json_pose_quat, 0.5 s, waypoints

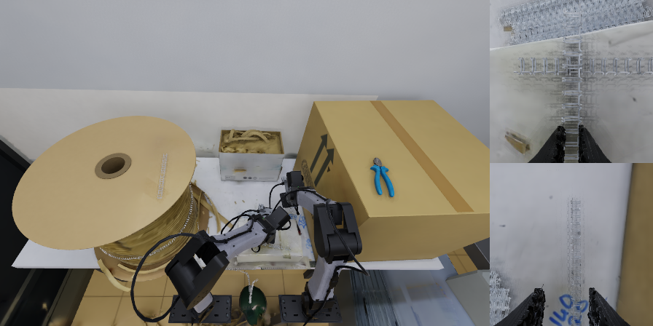R 424 -179 98, 43 -9 -90, 14 -98 16, 31. L 254 -24 132, 39 -1 -92, -16 -99 -6, 12. Camera -72 57 959, 64 -2 -76, 0 -100 2
{"right": {"position": [0.424, -0.179, 0.098], "rotation": [0.065, 0.971, 0.084, 0.214], "gripper": 0.031}, "left": {"position": [0.254, -0.024, 0.132], "rotation": [0.012, -0.977, 0.084, -0.196], "gripper": 0.012}}

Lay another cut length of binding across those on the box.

{"right": {"position": [0.431, -0.187, 0.066], "rotation": [0.068, 0.971, 0.089, 0.209], "gripper": 0.030}, "left": {"rotation": [0.012, -0.977, 0.084, -0.197], "gripper": 0.000}}
